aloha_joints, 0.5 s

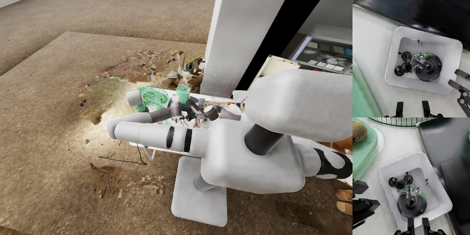R joints 52 3 -89 -75 60 38 -10, 383 227 46, 25 62 -75, 91 -41 -3, 10. L joints -19 74 50 -125 -122 21 60, 335 291 62, 35 -2 -94, 21 -97 10, 25. Camera -181 208 891, 54 10 -84, 18 -98 0
[-0.326, 1.294, 0.868, -2.177, -2.121, 0.360, 1.042, 0.35, 0.905, 0.051, -1.547, -1.304, 1.044, 0.656, -0.179, 0.15]

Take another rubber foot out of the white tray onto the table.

[-0.470, 1.110, 0.895, -2.034, -2.065, 0.592, 1.202, 0.34, 0.905, 0.051, -1.547, -1.304, 1.044, 0.656, -0.179, 0.13]
